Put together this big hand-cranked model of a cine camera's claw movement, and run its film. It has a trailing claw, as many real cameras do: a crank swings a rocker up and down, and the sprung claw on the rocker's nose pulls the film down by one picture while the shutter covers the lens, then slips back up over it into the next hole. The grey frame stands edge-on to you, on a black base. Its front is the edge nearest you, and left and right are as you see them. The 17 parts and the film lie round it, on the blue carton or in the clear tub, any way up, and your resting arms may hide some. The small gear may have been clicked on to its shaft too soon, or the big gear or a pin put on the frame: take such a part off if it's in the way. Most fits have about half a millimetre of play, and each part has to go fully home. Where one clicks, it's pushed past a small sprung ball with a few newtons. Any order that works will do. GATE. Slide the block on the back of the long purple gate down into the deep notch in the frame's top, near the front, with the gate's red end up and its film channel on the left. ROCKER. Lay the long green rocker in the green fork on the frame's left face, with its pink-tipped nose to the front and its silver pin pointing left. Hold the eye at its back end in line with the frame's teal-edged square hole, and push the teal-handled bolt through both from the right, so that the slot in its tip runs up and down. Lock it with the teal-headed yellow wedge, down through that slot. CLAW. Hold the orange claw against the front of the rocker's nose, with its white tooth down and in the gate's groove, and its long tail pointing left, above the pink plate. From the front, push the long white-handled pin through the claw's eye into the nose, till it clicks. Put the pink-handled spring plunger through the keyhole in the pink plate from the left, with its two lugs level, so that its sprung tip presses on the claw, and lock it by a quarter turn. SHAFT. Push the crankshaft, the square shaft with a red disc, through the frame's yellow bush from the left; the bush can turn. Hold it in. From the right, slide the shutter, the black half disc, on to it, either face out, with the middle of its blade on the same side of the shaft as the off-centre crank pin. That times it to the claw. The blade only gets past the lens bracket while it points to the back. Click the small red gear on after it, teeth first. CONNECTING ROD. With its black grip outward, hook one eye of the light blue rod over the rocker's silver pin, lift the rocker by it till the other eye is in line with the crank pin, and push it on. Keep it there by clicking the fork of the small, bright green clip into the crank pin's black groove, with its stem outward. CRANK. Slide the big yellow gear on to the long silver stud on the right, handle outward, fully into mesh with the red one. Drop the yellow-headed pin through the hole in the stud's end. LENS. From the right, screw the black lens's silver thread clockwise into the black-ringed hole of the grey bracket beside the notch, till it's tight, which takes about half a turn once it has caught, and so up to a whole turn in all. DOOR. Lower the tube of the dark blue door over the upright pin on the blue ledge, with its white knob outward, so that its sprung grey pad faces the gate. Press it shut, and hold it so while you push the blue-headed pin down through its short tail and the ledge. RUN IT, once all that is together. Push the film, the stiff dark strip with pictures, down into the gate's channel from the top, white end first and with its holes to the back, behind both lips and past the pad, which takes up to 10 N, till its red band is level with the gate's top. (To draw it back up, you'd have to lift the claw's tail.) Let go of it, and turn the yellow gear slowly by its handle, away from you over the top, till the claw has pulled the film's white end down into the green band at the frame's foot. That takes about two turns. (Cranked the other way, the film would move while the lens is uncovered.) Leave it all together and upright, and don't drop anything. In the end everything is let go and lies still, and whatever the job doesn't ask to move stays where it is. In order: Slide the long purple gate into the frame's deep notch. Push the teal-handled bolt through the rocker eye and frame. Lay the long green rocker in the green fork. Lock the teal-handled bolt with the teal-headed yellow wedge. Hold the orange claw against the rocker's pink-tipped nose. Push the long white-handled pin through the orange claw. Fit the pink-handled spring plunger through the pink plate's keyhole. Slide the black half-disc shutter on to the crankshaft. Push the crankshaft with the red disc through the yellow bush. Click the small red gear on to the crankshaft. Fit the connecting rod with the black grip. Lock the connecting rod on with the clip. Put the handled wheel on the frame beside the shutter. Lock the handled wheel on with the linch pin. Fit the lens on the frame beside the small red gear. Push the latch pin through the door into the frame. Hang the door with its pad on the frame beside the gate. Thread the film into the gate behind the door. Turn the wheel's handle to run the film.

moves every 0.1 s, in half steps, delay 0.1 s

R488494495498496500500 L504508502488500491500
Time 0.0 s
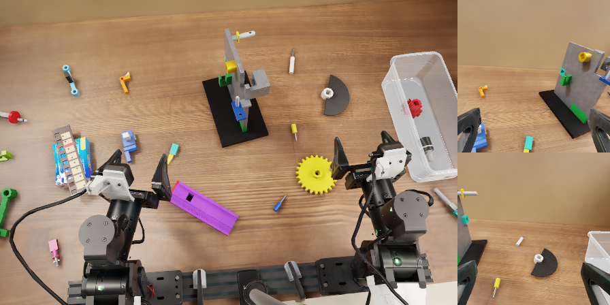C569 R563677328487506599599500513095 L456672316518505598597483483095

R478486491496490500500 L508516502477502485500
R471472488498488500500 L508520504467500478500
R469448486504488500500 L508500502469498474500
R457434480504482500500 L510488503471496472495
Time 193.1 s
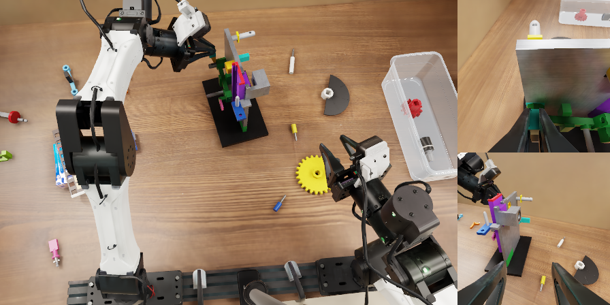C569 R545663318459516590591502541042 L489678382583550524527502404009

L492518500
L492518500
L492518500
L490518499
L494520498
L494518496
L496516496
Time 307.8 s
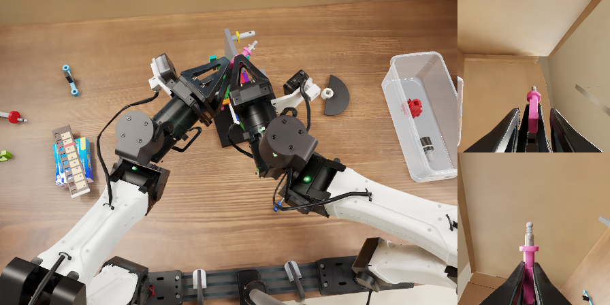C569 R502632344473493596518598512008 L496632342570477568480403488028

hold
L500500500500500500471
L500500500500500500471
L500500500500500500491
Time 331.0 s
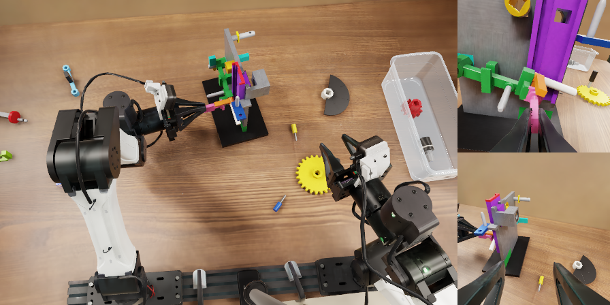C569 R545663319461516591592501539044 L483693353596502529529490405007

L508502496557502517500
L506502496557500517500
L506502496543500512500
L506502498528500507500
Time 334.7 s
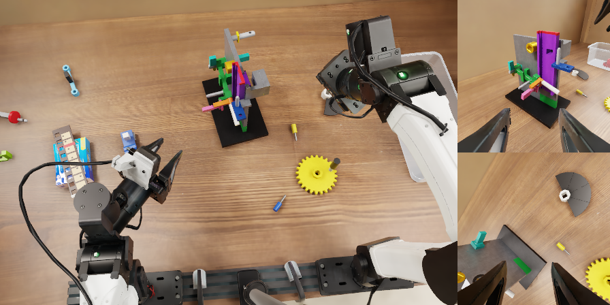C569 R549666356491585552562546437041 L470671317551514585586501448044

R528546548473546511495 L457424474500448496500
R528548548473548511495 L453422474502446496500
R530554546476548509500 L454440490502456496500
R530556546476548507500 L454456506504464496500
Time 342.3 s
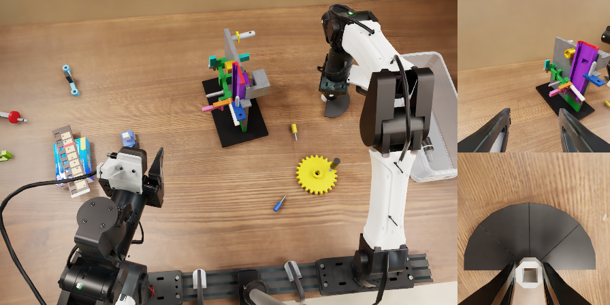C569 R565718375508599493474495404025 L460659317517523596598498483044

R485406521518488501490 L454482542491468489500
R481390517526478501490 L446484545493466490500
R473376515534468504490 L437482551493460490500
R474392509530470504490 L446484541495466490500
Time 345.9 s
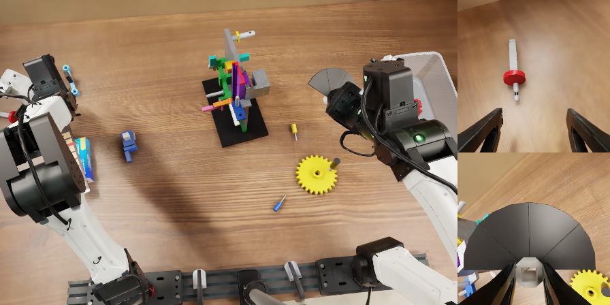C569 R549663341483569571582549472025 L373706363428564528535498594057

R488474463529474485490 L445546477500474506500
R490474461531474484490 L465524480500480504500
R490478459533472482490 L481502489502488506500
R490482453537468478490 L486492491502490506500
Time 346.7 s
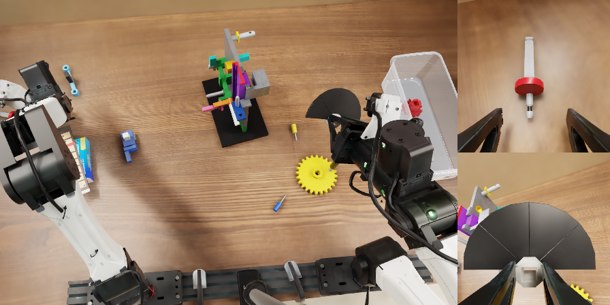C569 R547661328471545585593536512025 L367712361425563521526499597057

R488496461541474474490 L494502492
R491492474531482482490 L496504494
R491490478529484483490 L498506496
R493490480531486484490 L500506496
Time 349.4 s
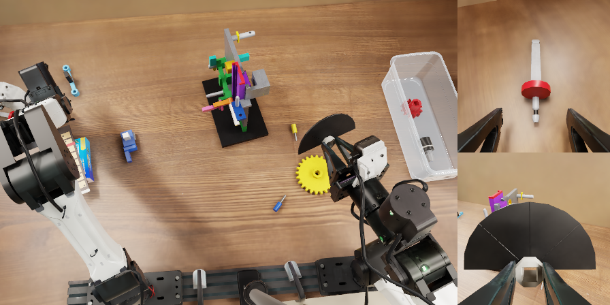C569 R544665319459518589591501542025 L366712360424562519524500597057

R502494500
R502496500
hold
hold
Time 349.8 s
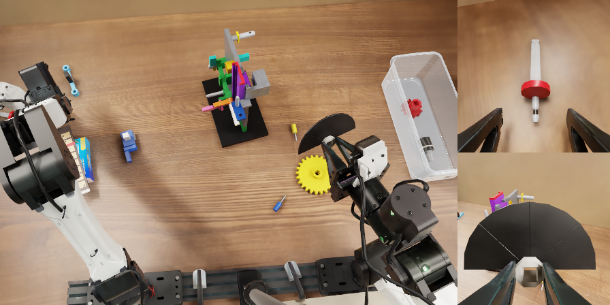C569 R544664319459517590591501541025 L366712360424562519524499597057

hold
L488508505
L476516507498500498500
L471520511
L471514517
L475502523
L477496525
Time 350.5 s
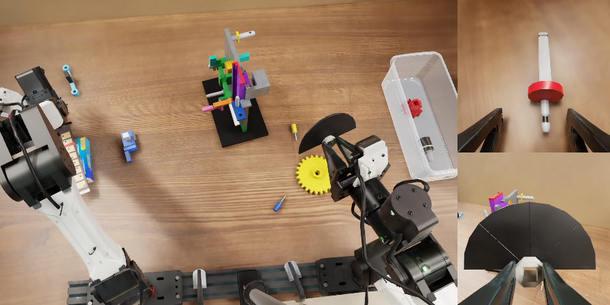C569 R544664319459517590591501541025 L362717359425564517523502597057

L479494523
L479496523
L477496523
L477496523
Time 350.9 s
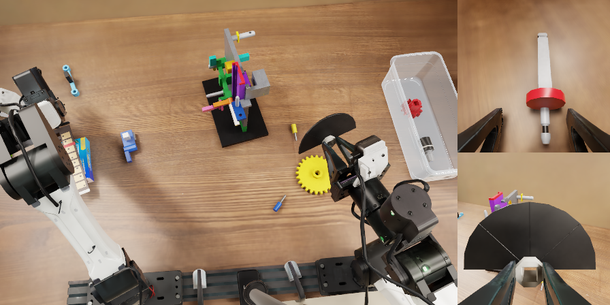C569 R544664319459517590591501541025 L361719360425564517523502597057

L479496521
L483492521
L487490521
L489490519
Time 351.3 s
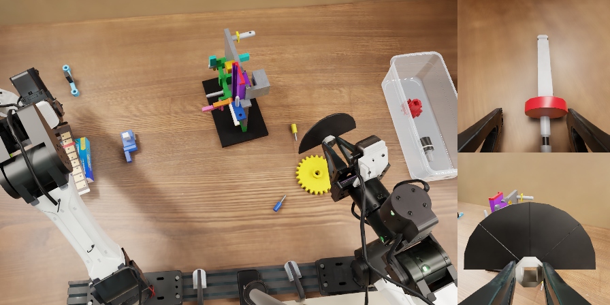C569 R544664319459517590591501541025 L359719360425564517523501597057

L489490517
L491490518
L491490518
L491490514
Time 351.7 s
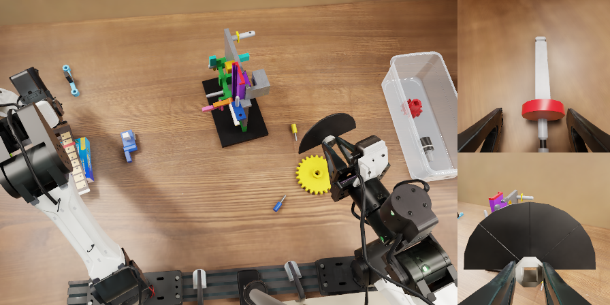C569 R544664319459517590591501541025 L359719361425564518524501597057

L495492510
L498496506
hold
hold
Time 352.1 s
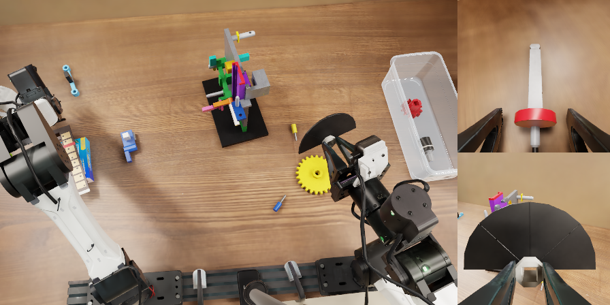C569 R544664319459517590591501541025 L358718363424563519524500597057

hold
hold
hold
L500500500500500500460
L500500500500500500460
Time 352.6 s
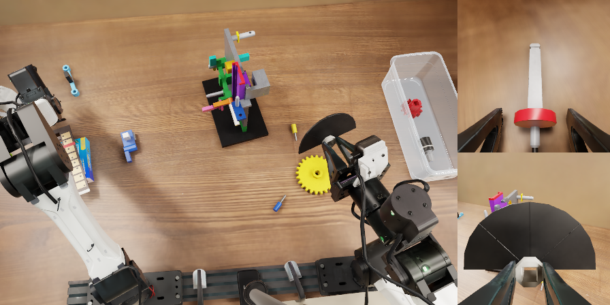C569 R544664319459517590591501541025 L358718363425563519524500597037

L500500500500500500463
L500500500500500500470
L500500500500500500469
L500500500500500500470
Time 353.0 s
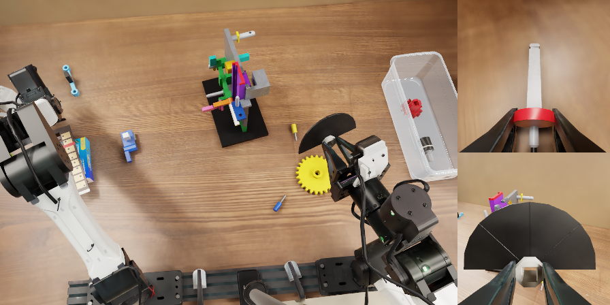C569 R544664319459517590591501541025 L358718363425563519524500597031

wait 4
L500478498
L500454498
L520432505500512502490
L540412510502524504490
L560410511504538506490
L574426510502546508490
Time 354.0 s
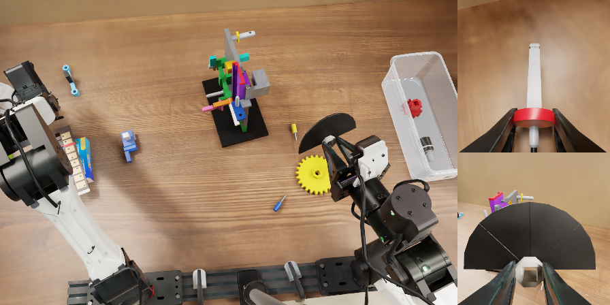C569 R544664319459517590591501541025 L360710363425562524531500595032

L586452510496552506490
L590468509492554506490
L588468509494556506490
L588462509496556506490
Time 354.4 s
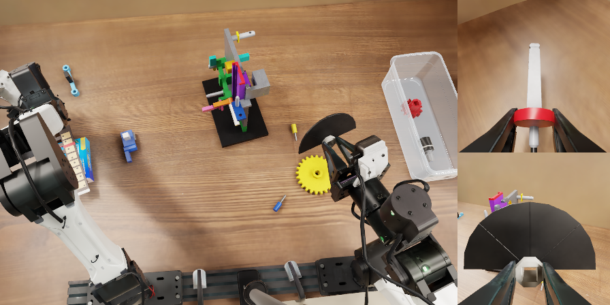C569 R544664319459517590591501541025 L371705365432560542553502585032

L590460509496556508490
L590460509498556508490
L592462509498558508490
L592462509498558506490
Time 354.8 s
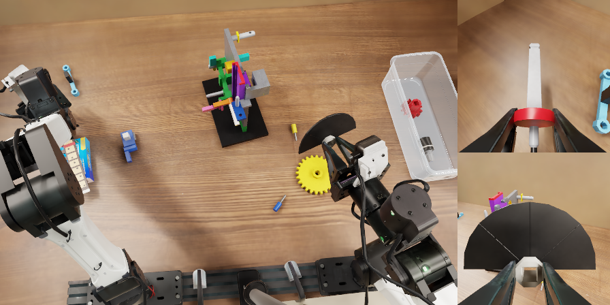C569 R544664319459517590591501541025 L383701366443559557573505568032

L594462509498558508490
L596462509500558508490
L596464505500558508490
L594466505500558506490
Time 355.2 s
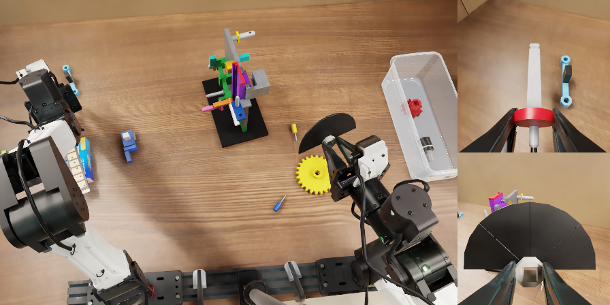C569 R544664319459517590591501541025 L394696368457558569588509547032

L596466503500558506490
L600468501500560506490
L602472497498560506490
L600472497498560506490
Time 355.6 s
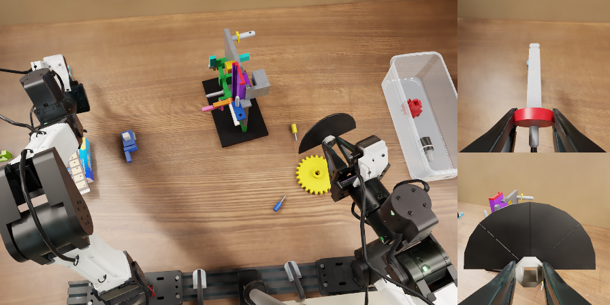C569 R544664319459517590591501541025 L405692369475557578597512522032

L600470497500560506490
L600464499502560506490
L600456501504560506490
L598448505506560508490
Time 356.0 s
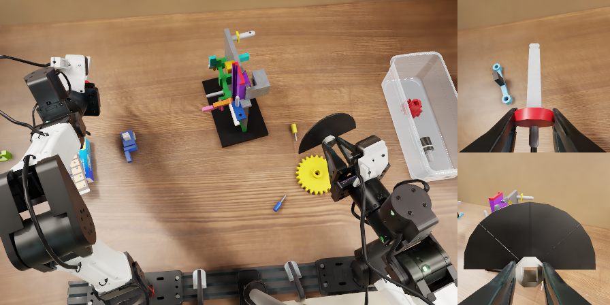C569 R544664319459517590591501541025 L417692368495562579599513495031

L594436511510560509490
L594430511512558509490
L594432509512558507490
L594432507512560507490
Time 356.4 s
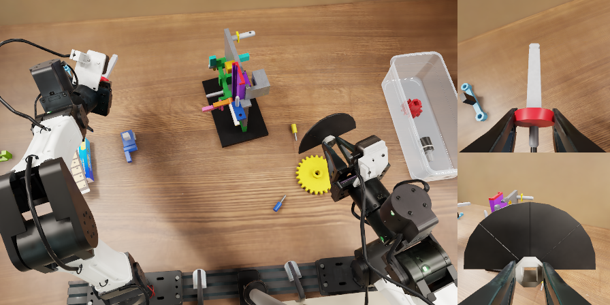C569 R544664319459517590591501541025 L429688369515563576594515469031

L592434505514560507490
L592438505514560507490
L594448497514560505490
L594456493514558505490
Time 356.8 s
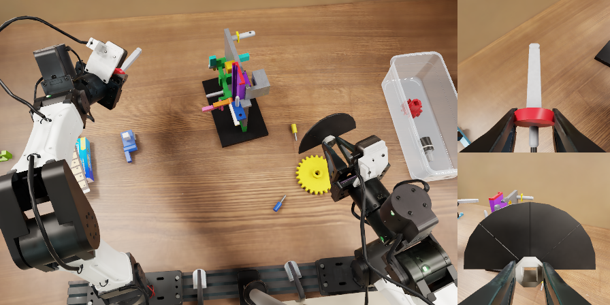C569 R544664319459517590591501541025 L440681370532562572582520446031

L593468483516558503490
L591474477520556501490
L590476471522556501490
L590478465524556499490
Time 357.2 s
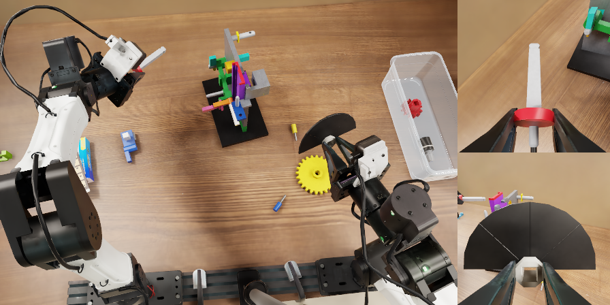C569 R544664319459517590591501541025 L450678369548558566565527429031

L592480459524556499490
L593482453522556499490
L570488458516542497490
L564490457514538497490
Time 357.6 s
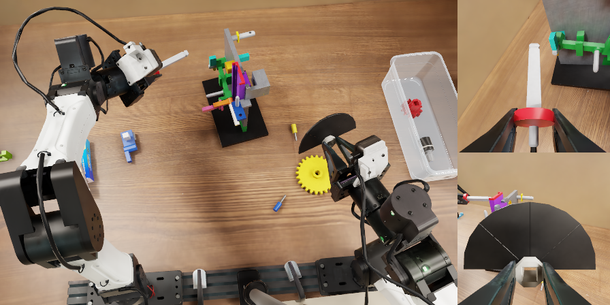C569 R544664319459517590591501541025 L461675366561552560546538420031

L560492455512536497490
L564494455510536497490
L552496459506528496490
L546496464504522494490
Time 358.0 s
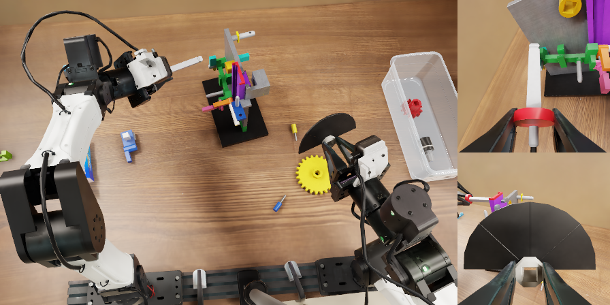C569 R544664319459517590591501541025 L466674364568549554534544417031

L542496468502518494490
L542498468500518494490
L540498470500516494490
L538498472500516494490
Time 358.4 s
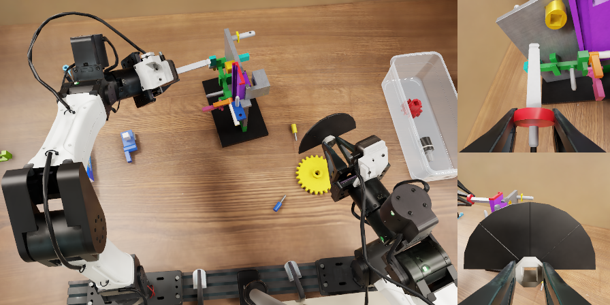C569 R544664319459517590591501541025 L470674363571548552530546417031

L538498472500514494490
L538498472500514494490
L531500474498512494490
L525500475498510494490
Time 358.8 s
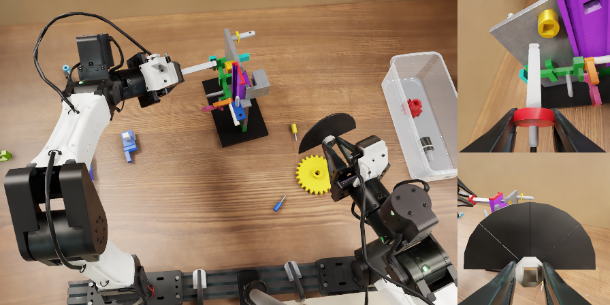C569 R544664319459517590591501541025 L472674362573547550527547416031

L521500477498508494490
L519500477498508494490
L519500475496508494490
L519502475496508494490
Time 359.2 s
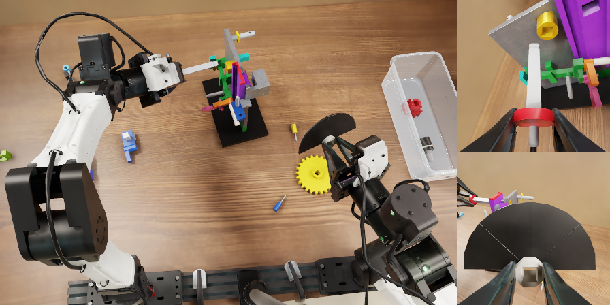C569 R544664319459517590591501541025 L473674362573547550527547416031

L517498479498508494490
L511494485500504496490
L505490490
L502490494
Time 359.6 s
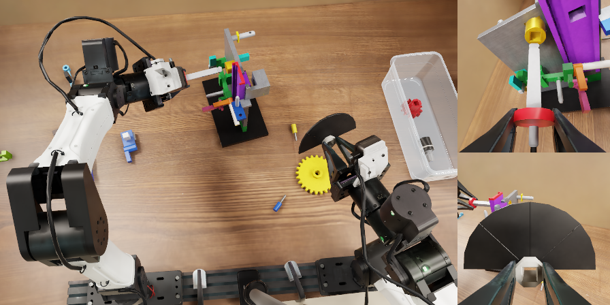C569 R544664319459517590591501541025 L475675359576546547525545415031

L500494500
hold
hold
hold
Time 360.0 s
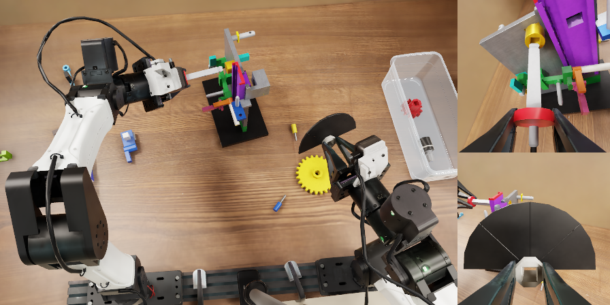C569 R544664319459517590591501541025 L475673359576545547525546415031

L502502502
hold
L504502500
L502502502
L502502502
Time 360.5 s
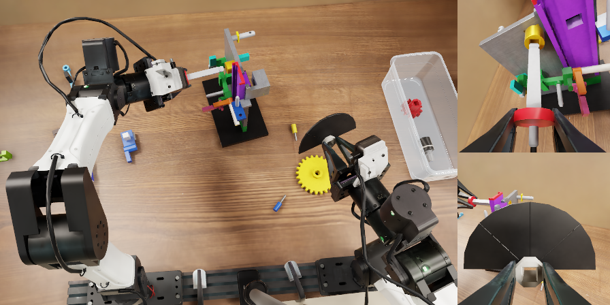C569 R544664319459517590591501541025 L476673359576545547524547415031

L502502502
L502502504
L502502502
L500502504
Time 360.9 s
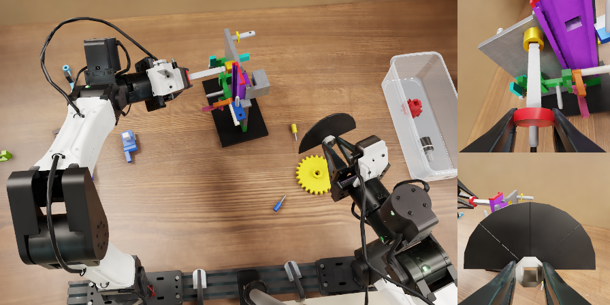C569 R544664319459517590591501541025 L476673359576545546524547415032

L500502504
L500504504
L498504504
L496504504
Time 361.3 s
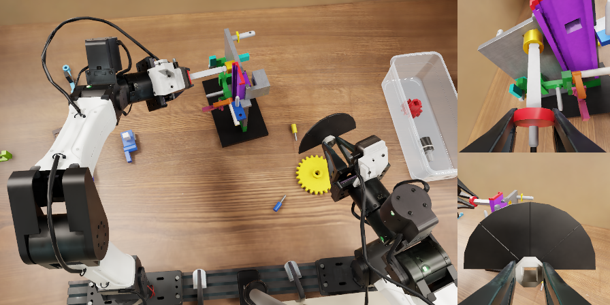C569 R544664319459517590591501541025 L477673359577544546524547415032

L496504504
L496504504
L496504504
L496504504
L498502502
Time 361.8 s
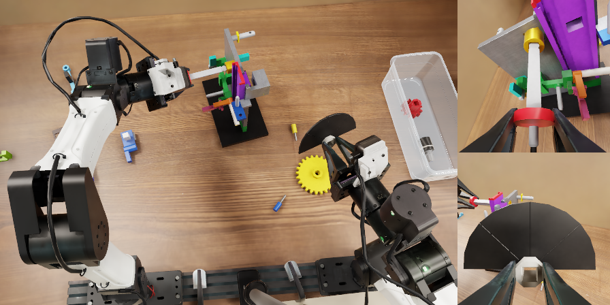C569 R544664319459517590591501541025 L477673360576545547525546415032

hold
hold
hold
L502500502498502500507
